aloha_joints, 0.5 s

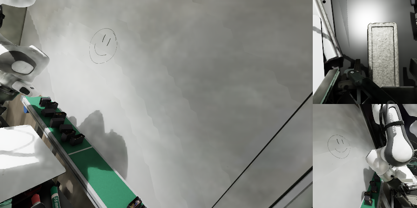R joints 16 17 21 -149 14 145 29, 247 252 40, -39 2 -92, 7 100 -1, 78. Camera 92 -425 511, 91 34 -23, 41 -79 45
[0.277, 0.296, 0.365, -2.595, 0.242, 2.539, 0.499, 0.87]

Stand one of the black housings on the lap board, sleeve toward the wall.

[0.372, 0.174, 0.266, -2.473, -0.075, 2.349, 1.401, 0.87]
